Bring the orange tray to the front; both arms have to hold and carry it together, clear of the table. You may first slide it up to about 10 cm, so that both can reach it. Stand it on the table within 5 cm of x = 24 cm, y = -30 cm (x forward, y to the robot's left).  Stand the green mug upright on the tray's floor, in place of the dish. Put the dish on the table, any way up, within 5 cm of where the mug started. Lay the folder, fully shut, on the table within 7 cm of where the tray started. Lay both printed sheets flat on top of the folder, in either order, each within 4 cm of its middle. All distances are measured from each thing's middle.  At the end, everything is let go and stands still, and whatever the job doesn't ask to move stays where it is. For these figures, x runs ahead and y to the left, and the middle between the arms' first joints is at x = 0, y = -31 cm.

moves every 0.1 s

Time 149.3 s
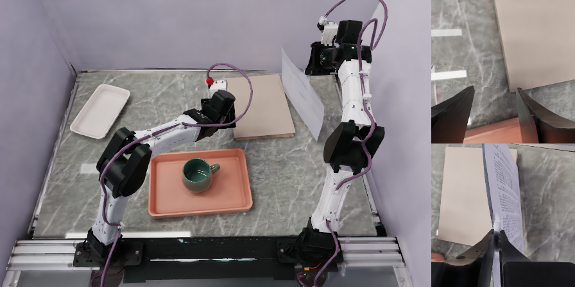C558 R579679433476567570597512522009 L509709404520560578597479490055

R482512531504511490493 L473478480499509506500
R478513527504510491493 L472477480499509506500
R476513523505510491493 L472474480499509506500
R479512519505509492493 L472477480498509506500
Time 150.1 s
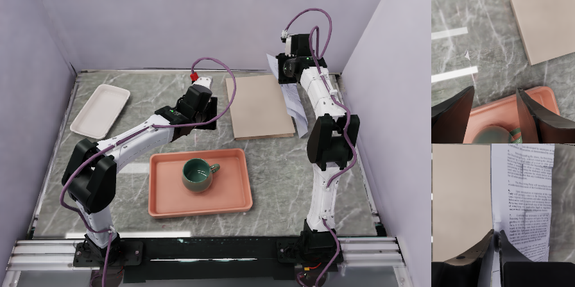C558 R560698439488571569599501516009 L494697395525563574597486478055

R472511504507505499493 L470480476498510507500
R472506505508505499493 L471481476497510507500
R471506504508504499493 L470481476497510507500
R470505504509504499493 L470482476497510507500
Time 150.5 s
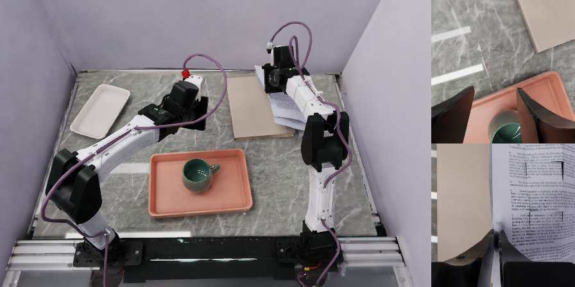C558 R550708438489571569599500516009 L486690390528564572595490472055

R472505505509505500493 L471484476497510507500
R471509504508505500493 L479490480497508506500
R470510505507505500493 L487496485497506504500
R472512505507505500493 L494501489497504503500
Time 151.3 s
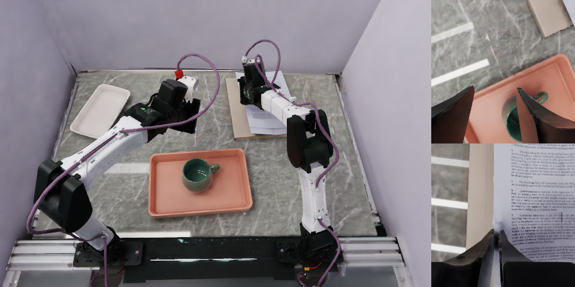C558 R531720436488568573599500516009 L480688386529567568594494466055

R471533501503504499493 L497497497
R480521503503505499493 L498496498
R485515504503505499493 L499497500
R490511504503505499493
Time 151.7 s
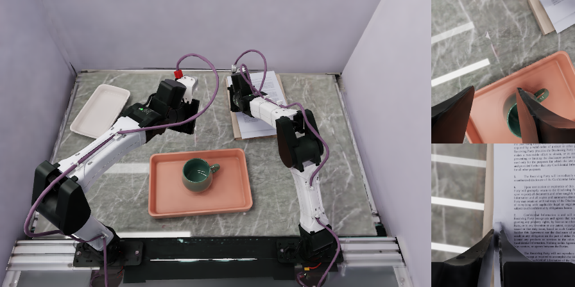C558 R523729435488568572599500516009 L480687384529567568594495465055

R495506505503505499493
R497504505503504499493
R498502504502504499528
R499502503502503499528
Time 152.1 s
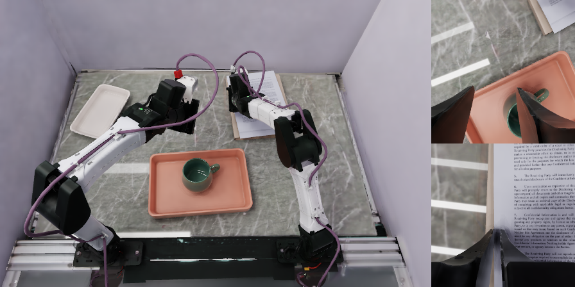C558 R522730435489567573599500515022 L480687384529567568594495465055

R500502503502503498525
R500502503502503498500
R500502502501503498500
R500501502
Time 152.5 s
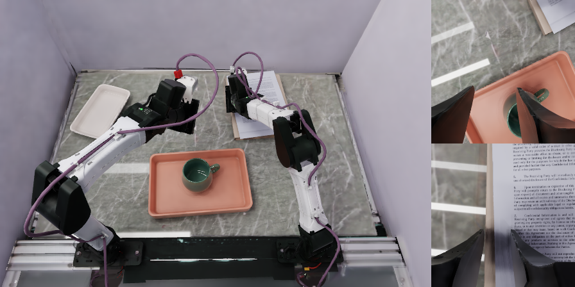C558 R522730436492566575599499513035 L480687384529567568594495465055

hold
R497486500
R494471499
R494469498
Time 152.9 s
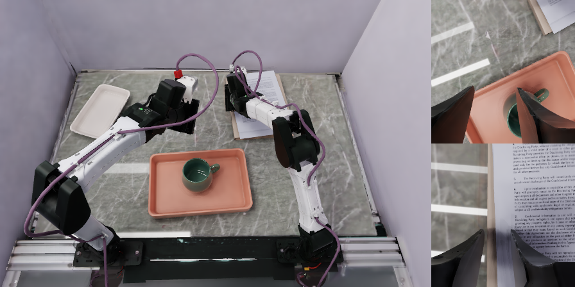C558 R521728437492566575599498511035 L480687384529567568594495465055

R499460492
R507456485
R511456484
R516443481
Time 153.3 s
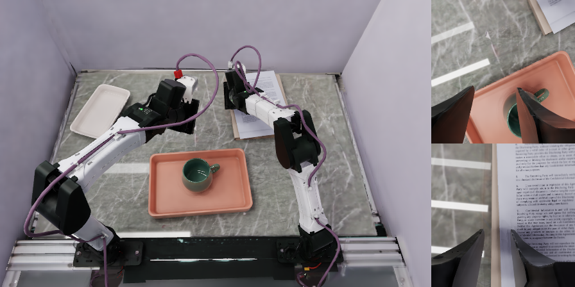C558 R520723434493568573599498512035 L480687384529567568594495465055

R520437479503500501500
R525438475
R520454478
R523459478
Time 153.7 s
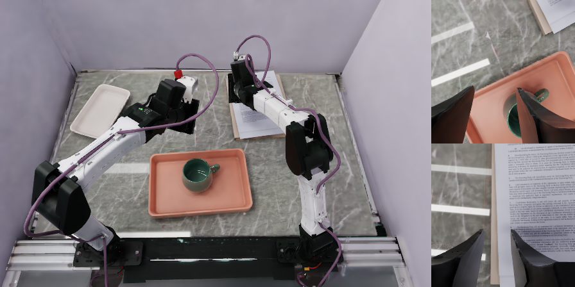C558 R523708430492564576599499511035 L480687384529567568594495465055

R526463476
R528464472497498499500
R524464476
R520462478
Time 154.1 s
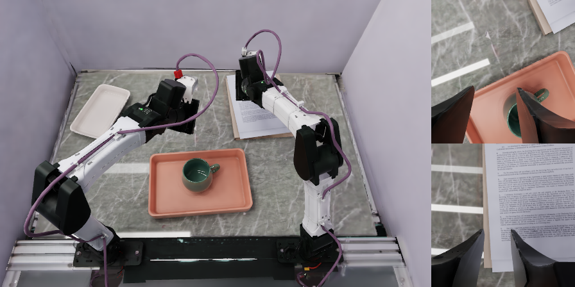C558 R529701426494566575600499509035 L480687384529567568594495465055

R516468479499497500500
R515475478498496499500
R515478479498496499500
R514479481499497499500
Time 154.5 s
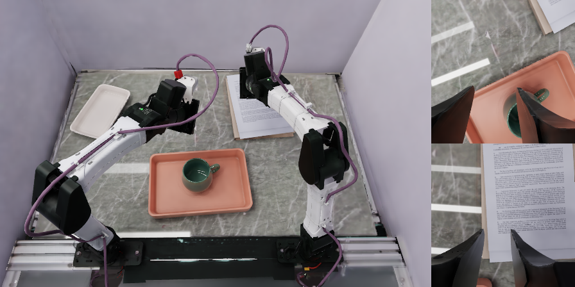C558 R532695423493565575600499509035 L480687385529568568594495465055

R513479483499497499500
R511481484499497499500
R511481484499496499500
R512480485500496500500
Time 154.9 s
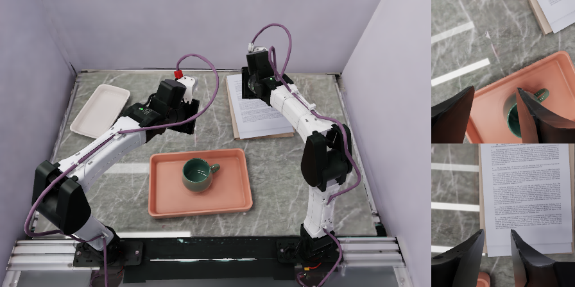C558 R533693421494566575600499509035 L480687385529568568594495465055

R512478486500497500500
R510480487501497500500
R508484488500497500500
R506486489500496500500
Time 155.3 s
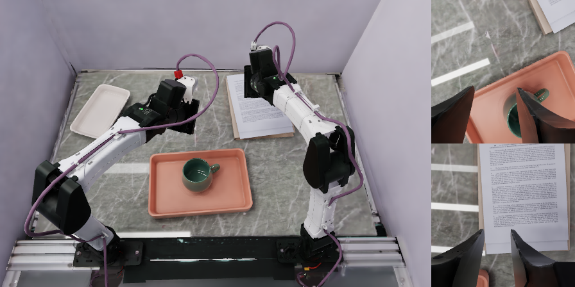C558 R534691420494566575600499509035 L480687385529568568594495465055

R506487489500496500500
R506487490500496500500
R506487490500497500500
R505488492
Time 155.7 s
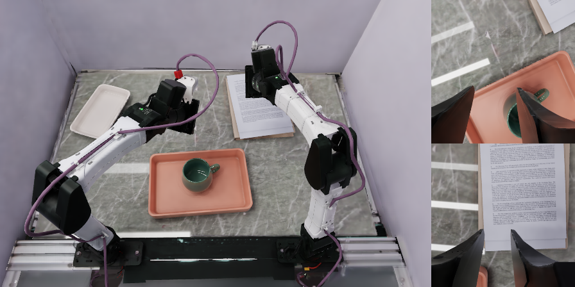C558 R535689419492566575599499511035 L480687385529568568594495465055

R503492494
R501499497
R500505499
R500507500
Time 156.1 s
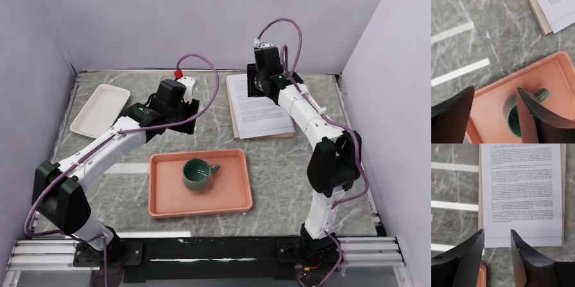C558 R536686417491566575599499512035 L480687385529568568594495465055

R500505501
R500504501
R500504502
R500504502
R499503502
R499503502
R499502502
R499502502
R499502501
R499502501
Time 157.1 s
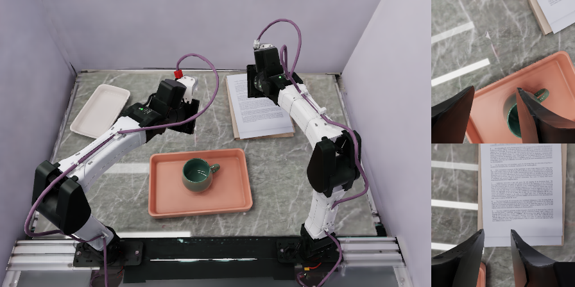C558 R536687417492566575599499512035 L480687385529567568594495465055

R499501501
hold
hold
hold
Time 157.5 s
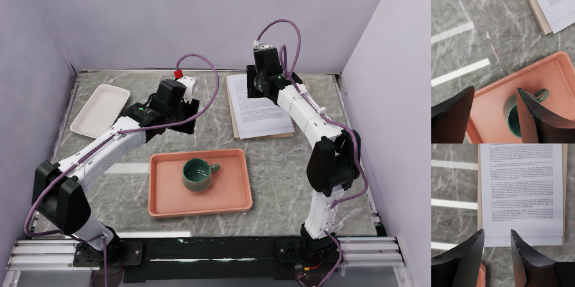C558 R536688417492567574599499512035 L480687385529567568594495465055

hold
hold
hold
hold
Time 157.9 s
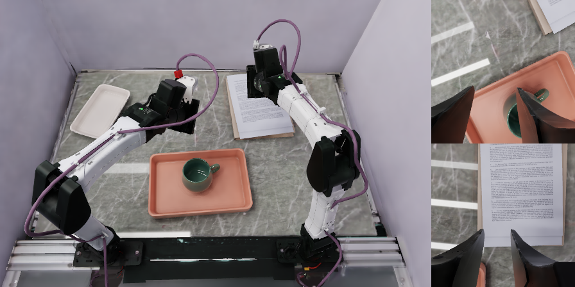C558 R536688417492567574599499512035 L480687385529567568594495465055

done
